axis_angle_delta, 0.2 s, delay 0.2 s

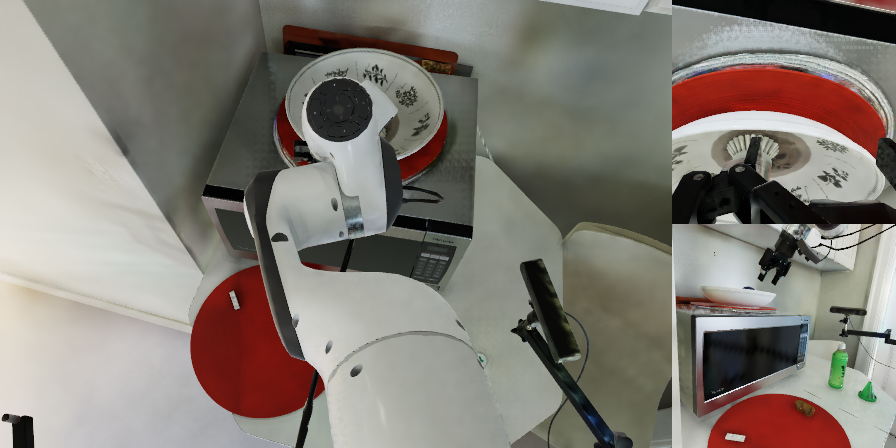R 724 -76 420, 50 -6 -86, 14 99 1, 79. Camera 226 -11 1039, 50 -6 -86, -13 -99 0

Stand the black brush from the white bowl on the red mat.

position: 9.3 -7.6 1.1; rotation: -0.06 0.26 -0.96 3.0; gripper: 8.4
